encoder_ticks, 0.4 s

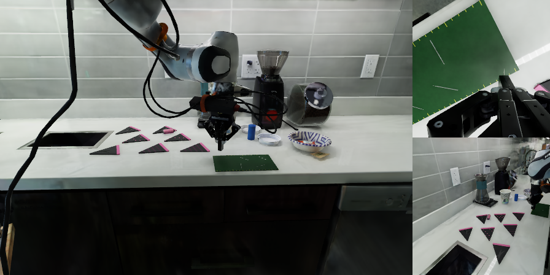R joints 1 37 9 -89 -8 126 -14, 694 102 40, -1 0 -100, -46 89 0, 1. Camera 261 -426 351, 53 76 -38, 82 -58 0
2061,2466,2148,1035,1961,3480,1885,1

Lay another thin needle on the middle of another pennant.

2137,2449,2142,1041,1968,3458,2076,0
